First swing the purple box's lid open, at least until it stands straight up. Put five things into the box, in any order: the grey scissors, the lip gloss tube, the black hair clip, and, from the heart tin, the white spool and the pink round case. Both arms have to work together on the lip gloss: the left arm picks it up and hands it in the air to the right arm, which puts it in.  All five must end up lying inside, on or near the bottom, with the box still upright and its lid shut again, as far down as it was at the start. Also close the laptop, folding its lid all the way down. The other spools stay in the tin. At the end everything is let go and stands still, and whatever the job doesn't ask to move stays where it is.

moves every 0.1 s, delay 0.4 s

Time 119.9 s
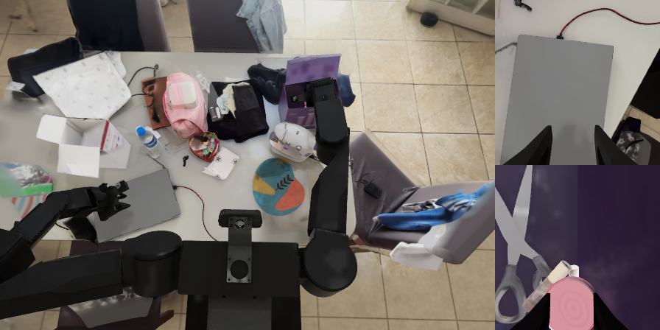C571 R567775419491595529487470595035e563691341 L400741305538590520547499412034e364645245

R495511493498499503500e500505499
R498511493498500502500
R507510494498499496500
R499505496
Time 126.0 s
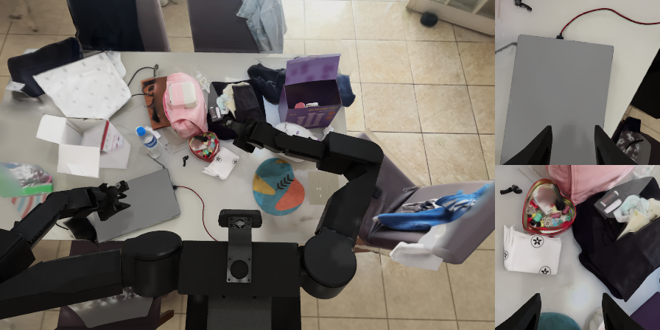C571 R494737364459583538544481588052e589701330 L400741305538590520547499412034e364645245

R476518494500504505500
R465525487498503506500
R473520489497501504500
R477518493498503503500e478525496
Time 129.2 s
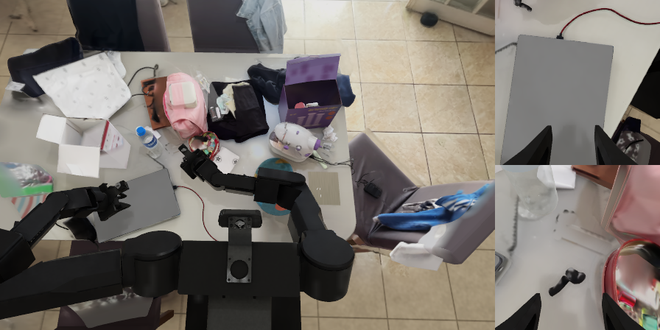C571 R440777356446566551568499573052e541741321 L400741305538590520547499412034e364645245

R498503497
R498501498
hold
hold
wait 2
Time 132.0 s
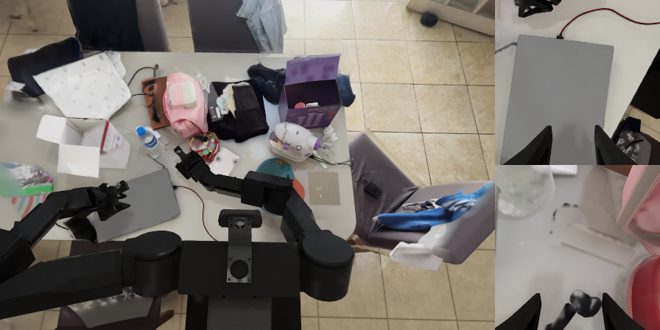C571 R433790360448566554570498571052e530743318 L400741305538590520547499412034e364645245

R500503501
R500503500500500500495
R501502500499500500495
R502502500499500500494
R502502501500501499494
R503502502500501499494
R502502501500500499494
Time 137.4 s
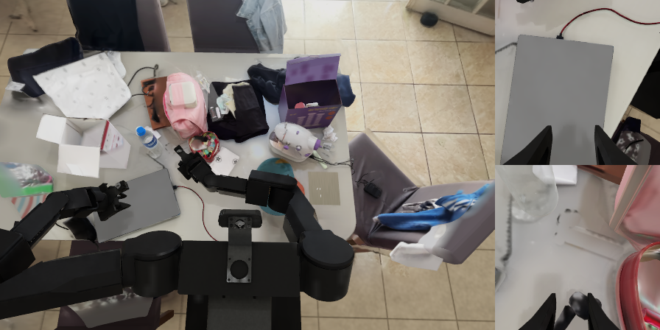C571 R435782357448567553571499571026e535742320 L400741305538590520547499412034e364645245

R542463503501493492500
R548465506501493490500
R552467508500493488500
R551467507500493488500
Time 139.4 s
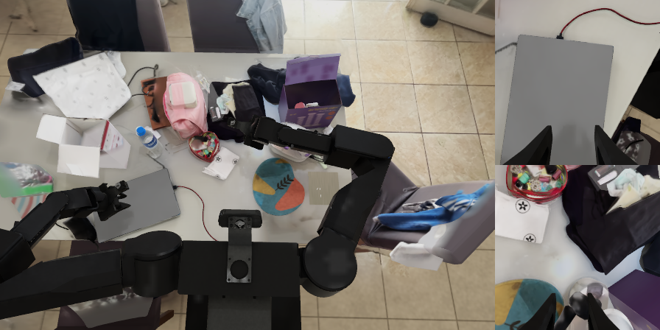C571 R504735364475590536530472591026e594688330 L400741305538590520547499412034e364645245

R533497517499499495500e513482490
R543495523499501494500e517478487
R535496521501504496500
R531498518500503497500
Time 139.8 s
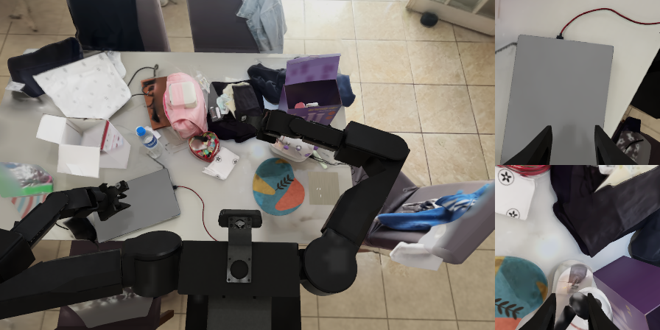C571 R514734368480592534525471592026e599682327 L400741305538590520547499412034e364645245

R534500515499499495500
R544495523499501494500
R534495519500504497500
R532496518500504497500
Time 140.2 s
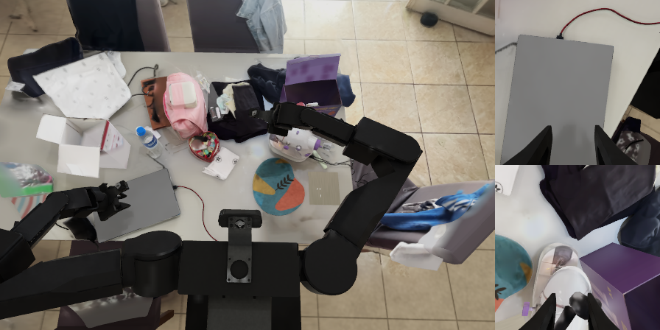C571 R524732373485593534519469593026e603676324 L400741305538590520547499412034e364645245

R535498516499500496500
R545495523500501495500
R535495519501504497500
R533496517500503497500
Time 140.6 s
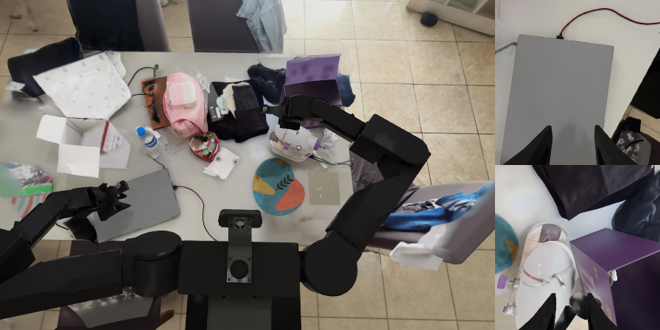C571 R535731377489594532513469594026e606673321 L400741305538590520547499412034e364645245

R535497515499499495500e504491495
R545494522500502494500
R534495517501504496500
R532499519500503497500
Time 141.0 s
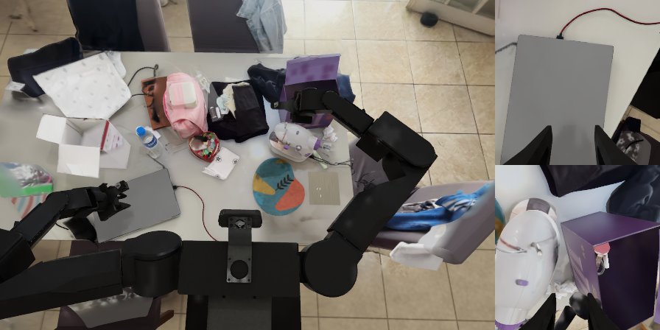C571 R545730381494595531507469595026e607670319 L400741305538590520547499412034e364645245

R533502521499499495500
R536500527500502495500
R525502532500501496500
R519507535500500495500
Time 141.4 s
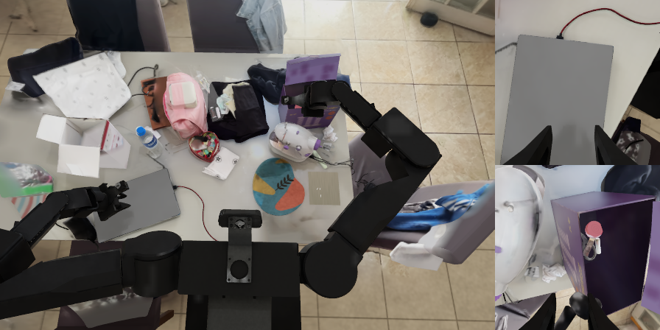C571 R555728386499595531501469595026e607667318 L400741305538590520547499412034e364645245

R516509537500501496500
R515511532499501497500
R515511528499502498500
R511512522499502499500
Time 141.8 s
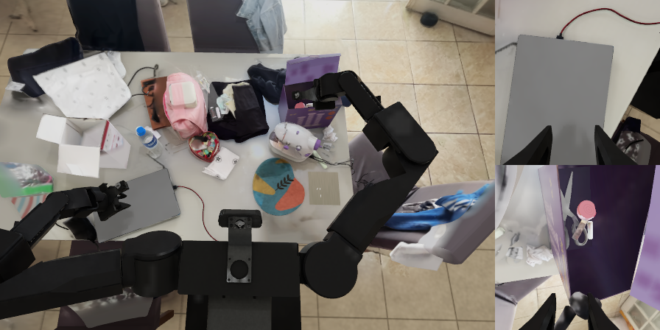C571 R566729395506595531494469595026e604667321 L400741305538590520547499412034e364645245

R509512516498502499500
R508511513
R507510509
R507510506499502499500
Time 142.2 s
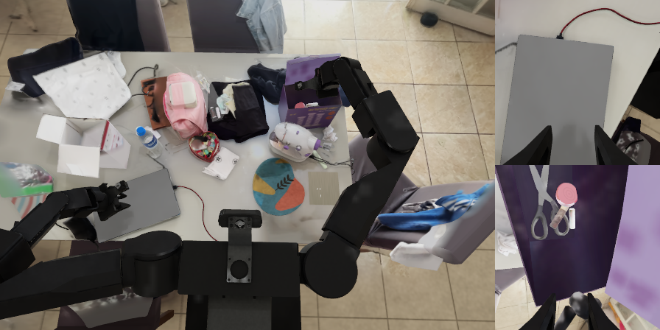C571 R571731408511594533488469594026e595666328 L400741305538590520547499412034e364645245

R509511505
R507511505
R506510505498501499500
R507510505
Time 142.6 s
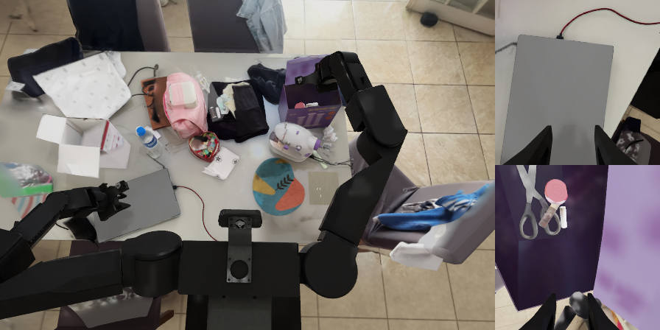C571 R572732413512594533488469594026e589667332 L400741305538590520547499412034e364645245

R507509504
R507506502
R507505500
R505505499
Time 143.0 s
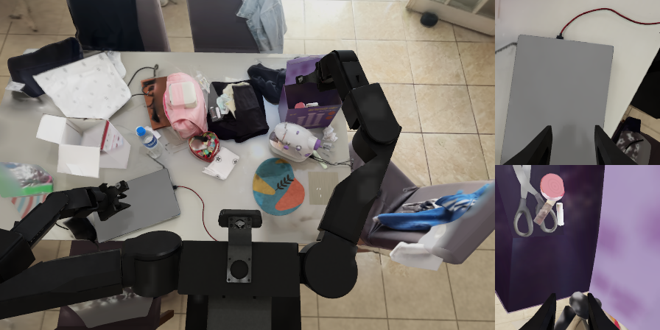C571 R573733415513594532486469594026e585666333 L400741305538590520547499412034e364645245

R504505499
R504505499
R503505499
R502505499
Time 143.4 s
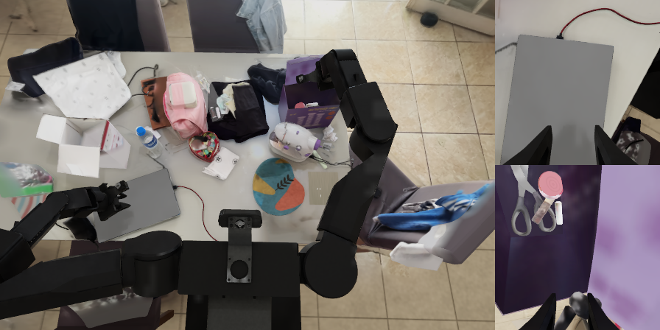C571 R574734416513594532486470594026e583666334 L400741305538590520547499412034e364645245

R501505499
R500503499
hold
hold
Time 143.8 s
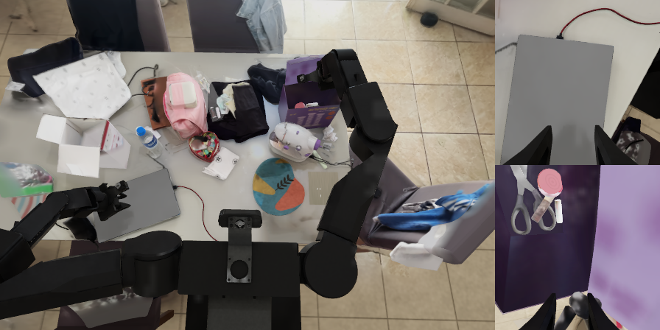C571 R575734416514594532487470594026e583667334 L400741305538590520547499412034e364645245

hold
R499507501
R498514502
R498528503
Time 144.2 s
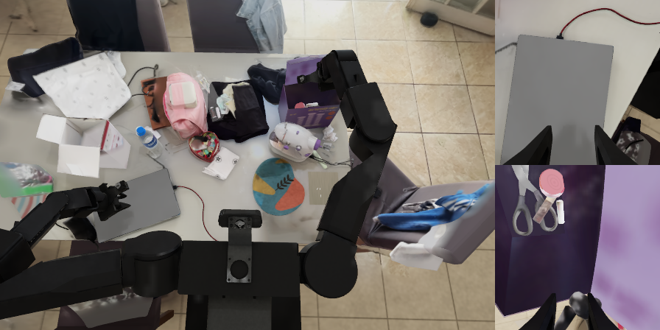C571 R575735416513594531488470595026e583667335 L400741305538590520547499412034e364645245

R498536504500499499500
R500529502
R501528501
R502529504
R501525501
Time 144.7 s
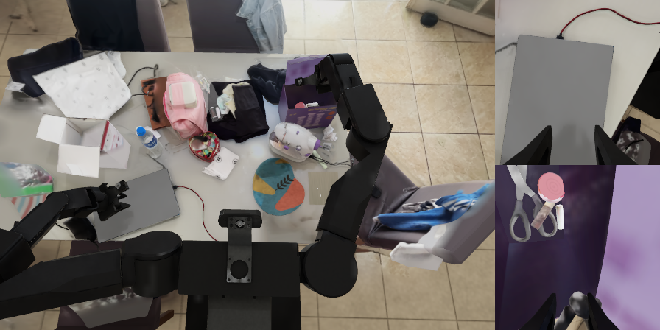C571 R573742417513594532487470594026e581670336 L400741305538590520547499412034e364645245

R501527498
R502524501
R504529500
R503532497
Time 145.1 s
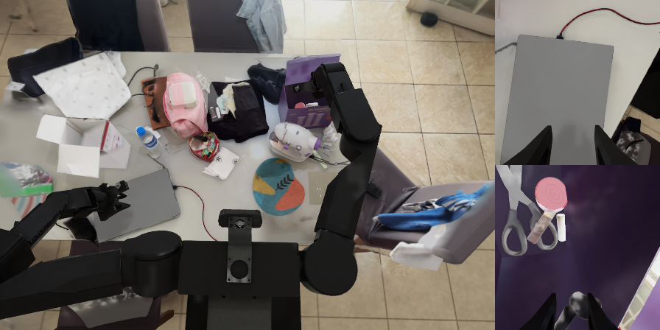C571 R573754418513594532486470594026e578677338 L400741305538590520547499412034e364645245

R503529499
R502523501
R503516502
R503513502
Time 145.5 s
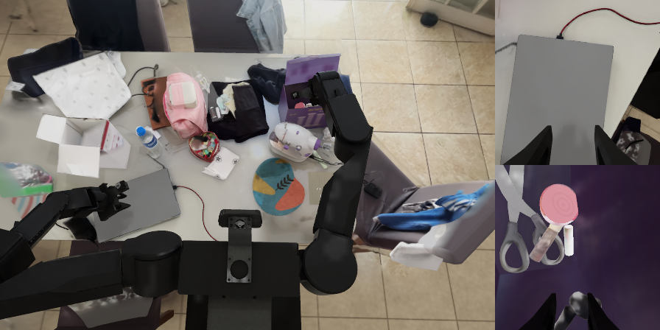C571 R573764418513594532486470594026e574683339 L400741305538590520547499412034e364645245

R504511503
R504511502
R503510501
R504508501
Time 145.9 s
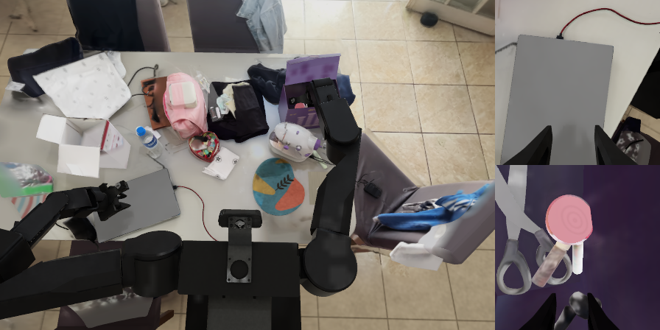C571 R572773418513594531486471595026e569689340 L400741305538590520547499412034e364645245

R504504501
R503504502
R502505502
R502507502
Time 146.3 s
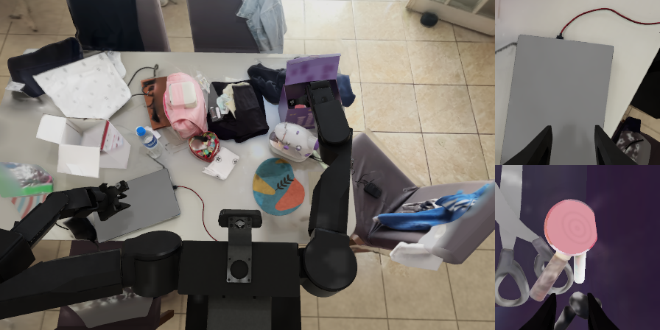C571 R572777419513594531486471595026e565692341 L400741305538590520547499412034e364645245

R503505500500501499514
R505501501500501499514
R504498501500501500510
R505498501
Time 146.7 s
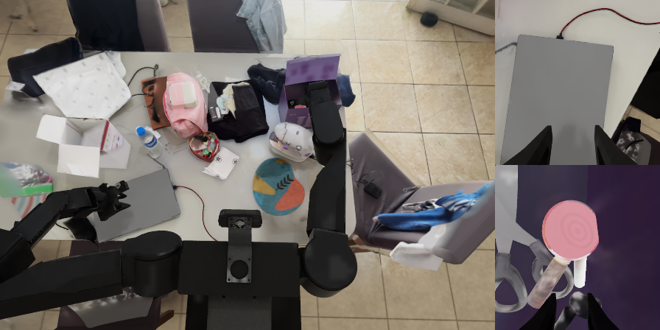C571 R572779419513594531486471595026e561694341 L400741305538590520547499412034e364645245

hold
hold
hold
hold
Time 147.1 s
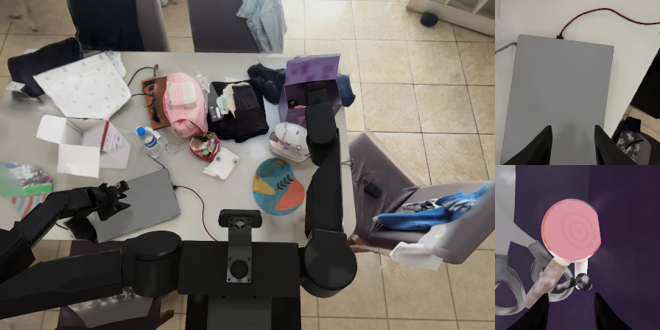C571 R573780420514594531486471595038e557695342 L400741305538590520547499412034e364645245

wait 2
R500495500
R500490499
R500478499
R500464502
R497455506503498502462
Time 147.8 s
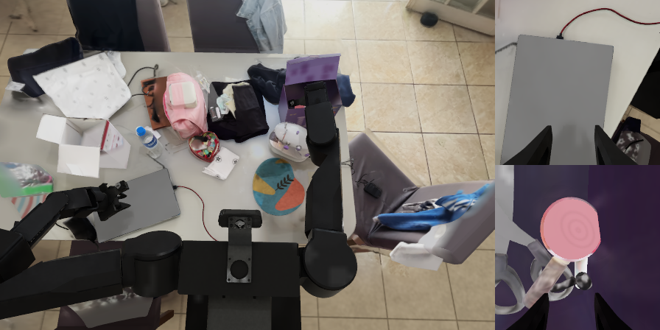C571 R573780419515594531486471595038e558695342 L400741305538590520547499412034e364645245

R494456505502498502462
R493454503501498502476
R495449504502498501500
R498441503504499501500
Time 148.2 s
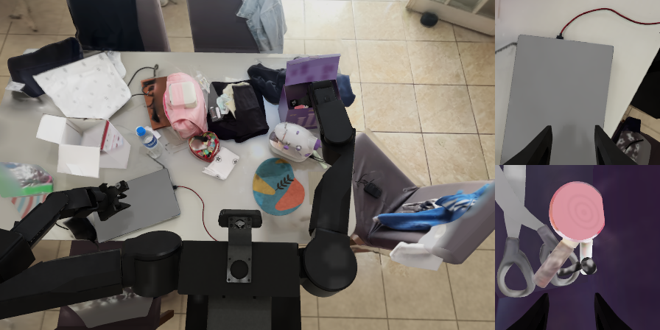C571 R575774417516594529488472595032e568690340 L400741305538590520547499412034e364645245

R499436500505499502500e535471486
R492436496506497505500e538475483
R484439495506497507500
R475440493506495509500
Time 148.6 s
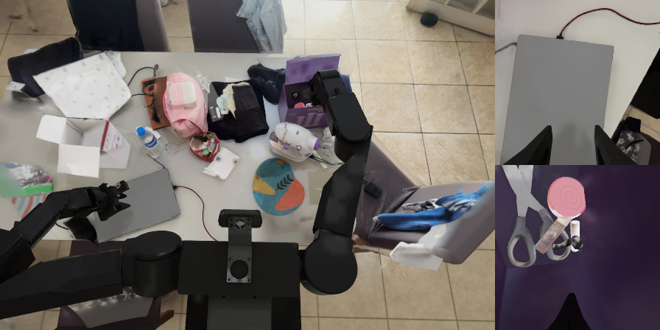C571 R574759417515594529487473595000e576680338 L400741305538590520547499412034e364645245

R469440494507494512500
R470441498507494510500
R473442502508496507500
R473448515508498504500
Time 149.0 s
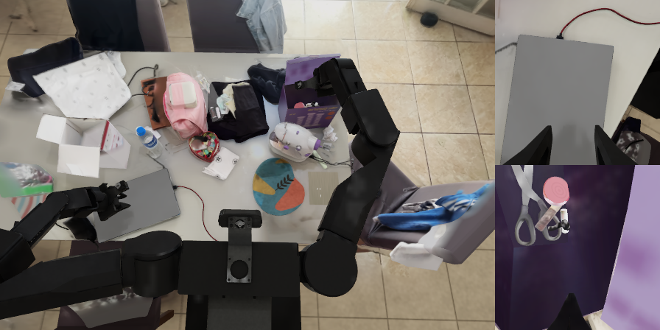C571 R571739414509594533489468594000e588671333 L400741305538590520547499412034e364645245

R475456524508498502500
R480473535508500501500
R486485539508501501500
R497493528505502501500
